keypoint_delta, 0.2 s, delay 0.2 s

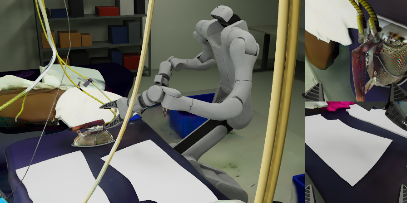R 3 716 1777, -23 50 -84, -97 0 26, 119. L -234 679 1630, -79 50 37, 28 82 -50, 94. Camera 826, 0 34 94, 100 0 0

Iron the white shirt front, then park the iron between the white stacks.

R500500500505500499496501502 L510495499507521489493479515
